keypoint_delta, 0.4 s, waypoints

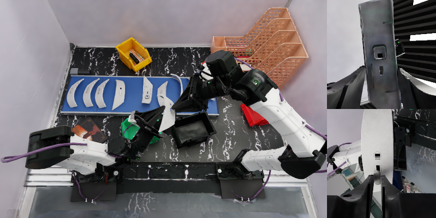R 50 588 337, -76 64 12, 61 77 -18, 8. L 15 617 331, 53 -38 76, -67 -73 10, 48. Camera 946, 1 87 49, 100 -1 0

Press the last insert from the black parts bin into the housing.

R495505505505507499494494502 L500500500529532496471468504
